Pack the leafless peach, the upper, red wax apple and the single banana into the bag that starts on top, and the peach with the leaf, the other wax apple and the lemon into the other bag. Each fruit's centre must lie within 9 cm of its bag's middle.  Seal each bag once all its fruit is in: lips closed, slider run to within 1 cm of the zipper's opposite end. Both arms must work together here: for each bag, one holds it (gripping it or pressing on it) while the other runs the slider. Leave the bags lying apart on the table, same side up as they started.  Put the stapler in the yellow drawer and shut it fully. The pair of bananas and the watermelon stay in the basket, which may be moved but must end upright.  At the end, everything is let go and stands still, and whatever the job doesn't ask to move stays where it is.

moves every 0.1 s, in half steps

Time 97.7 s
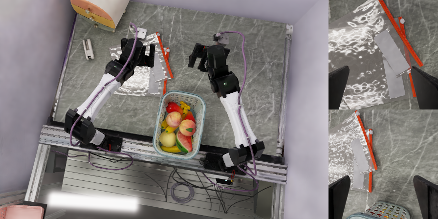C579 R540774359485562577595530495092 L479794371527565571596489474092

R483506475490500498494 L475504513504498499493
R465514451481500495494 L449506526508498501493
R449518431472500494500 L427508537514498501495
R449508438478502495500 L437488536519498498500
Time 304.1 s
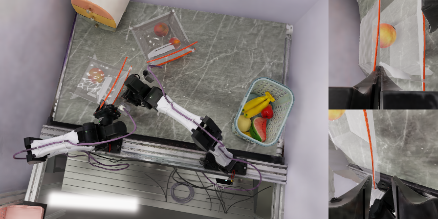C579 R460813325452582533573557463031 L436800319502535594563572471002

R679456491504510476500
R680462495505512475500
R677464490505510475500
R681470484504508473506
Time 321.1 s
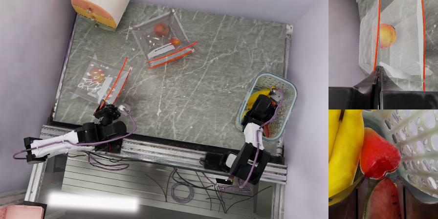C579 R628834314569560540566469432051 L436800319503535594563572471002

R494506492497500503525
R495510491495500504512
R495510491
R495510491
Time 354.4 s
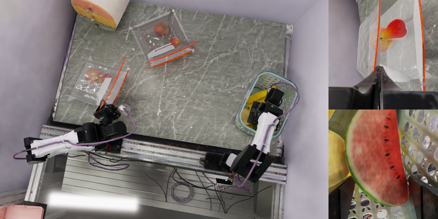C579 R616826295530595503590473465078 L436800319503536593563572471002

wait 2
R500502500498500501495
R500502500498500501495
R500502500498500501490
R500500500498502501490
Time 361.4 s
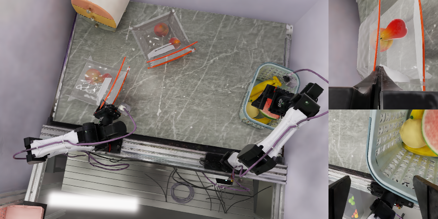C579 R604788311468584544590542484091 L436800319503536593563572471002

hold
R522508508500484482500
R540516514501470463500
R560522520501456448500
R571532527498448437500
R577538530498444434500
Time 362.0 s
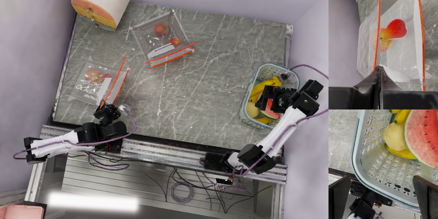C579 R610789313479589541597523499091 L436800319503536593563572471002

R581542532497444433500
R577546530498448437500
R568556527496452441500
R553574521493462454500
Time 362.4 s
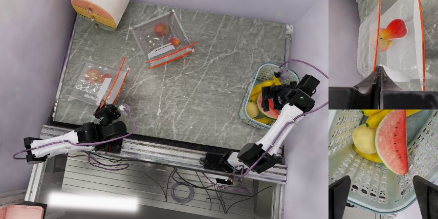C579 R618794316493592538598498521091 L436800319503536593563572471002

R544580516495468463500
R531580513500478472500
R523580512502484477500
R516582513503490482500
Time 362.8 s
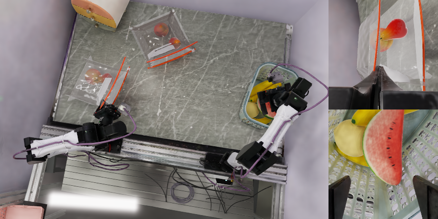C579 R621806315498593536595491529091 L436800319503536593563572471002

R513584513503492485500
R511560514503492487500
R510534515503492487500
R511512517504492489500
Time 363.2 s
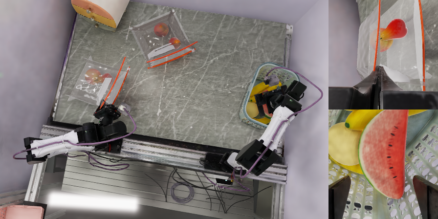C579 R622813316499593537595489530091 L436800319503536593563572471002

R507512512502494490500
R502514506499494493500
R501514504499494493500
R500512500498494494500
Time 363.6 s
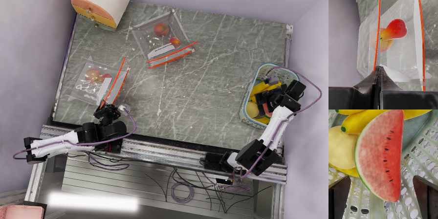C579 R622814317501593538594486531091 L436800319503536593563572471002

R499508498496496495500
R502502499
hold
hold
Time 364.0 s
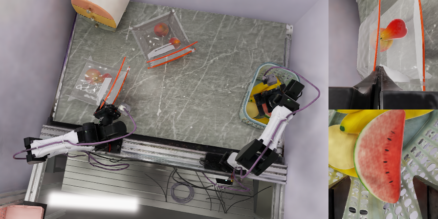C579 R622815317502593537593485533091 L436800319503536593563572471002

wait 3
R498518501499498506500
R498530504498498510500
R498532504498498510500
R498538507496498511500
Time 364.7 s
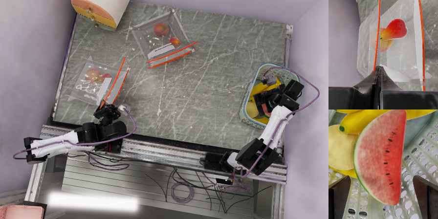C579 R622816317502593536593485534091 L436800319503536593563572471002

R497542505497498513500
R497542505497498513500
R497538505497498513500
R499534506498498510500
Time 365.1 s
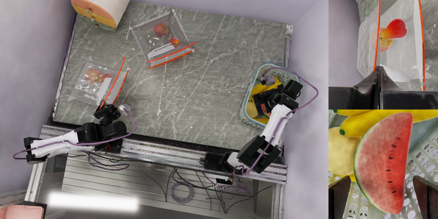C579 R622820318499594535593488535091 L436800319503536593563572471002

R500534503499500508500
R500536500499500508500
R500534500499500508500
R500526503499500508500
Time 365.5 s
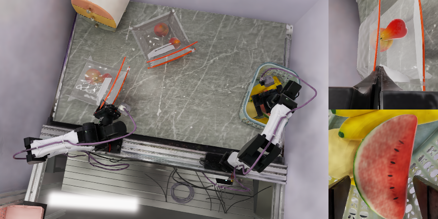C579 R622823318498594535593488536091 L436800319503536593563572471002

R503520503501502507500
R500518500499502508500
R500518500499502508500
R499518498499502508500
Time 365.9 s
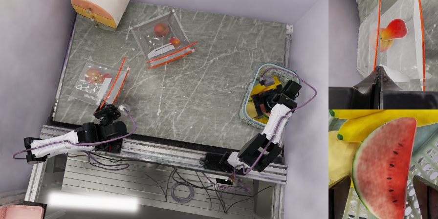C579 R622823318498594535593489536091 L436800319503536593563572471002

R499516498498502507500
R499510498
R499508498
R497506497
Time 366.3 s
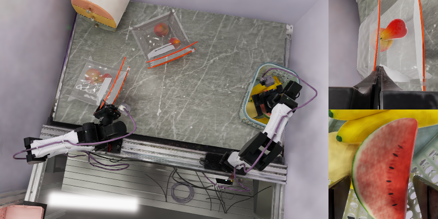C579 R622824318496593535593491535091 L436800319503536593563572471002

R499504498
R499504498
R497504497
R497504497
R499502498
R499502498
R499502498
R499502498
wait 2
R500502497499500498494
R500502497497500500494
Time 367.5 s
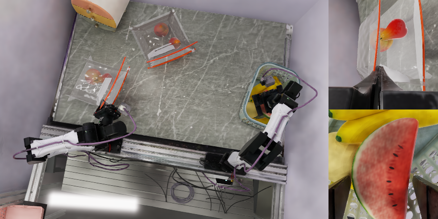C579 R622825318496594535593491535088 L436800319503536593563572471002

R499502498500500500487
R499500498500500500487
R499500498500500500487
R500498500500500500487
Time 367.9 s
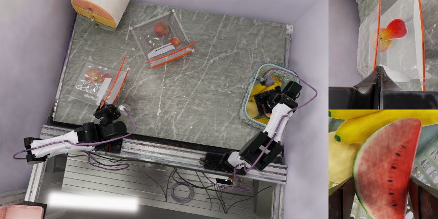C579 R622825318496594534593491535072 L436800319503536593563572471002

R497498500500500500487
R497496500500500500487
R497496500500500500487
R497496500500500500494
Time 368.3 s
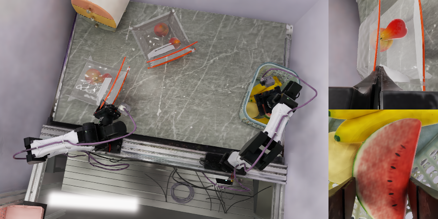C579 R622825318496594534593491535070 L436800319503536593563572471002

R497496500501500502494
R497496500501500502494
R497496500500500500504
R497496500
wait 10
R501496502503498500518
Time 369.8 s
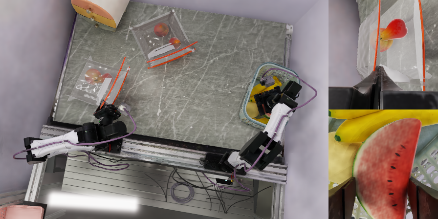C579 R622825318496594534593491535072 L436800319503536593563572471002

R501498502503498500518
R501498502503498500514
hold
hold
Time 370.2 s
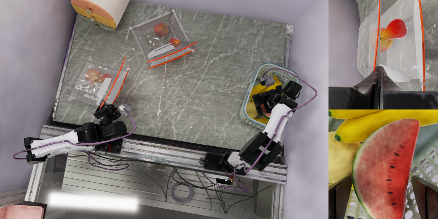C579 R622825318496594535593491535087 L436800319503536593563572471002

hold
hold
R500508500500502497500
R500514500502502493500
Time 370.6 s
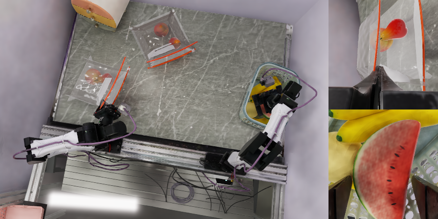C579 R622825318496594535593491535087 L436800319503536593563572471002

R500516500502502493500
R501514502501502494500
R501516502
R501516502
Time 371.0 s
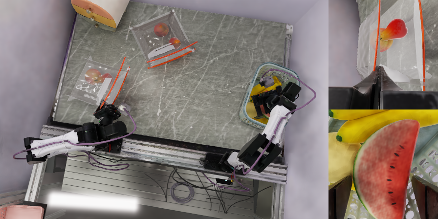C579 R622825318497593537593489535087 L436800319503536593563572471002

R501516502
R501516502
R500516500
R500514500
R499514498
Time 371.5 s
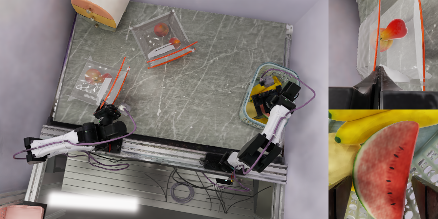C579 R622825318499593537593488535087 L436800319503536593563572471002

R499514498
R499514498
R497514497
R497514497
R497514497
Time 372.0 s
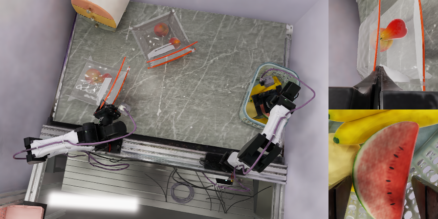C579 R622825319499593537593487535087 L436800319503536593563572471002

R497514497497502503494
R496514495497502503494
R495514497497502503489
R497512497497500503489
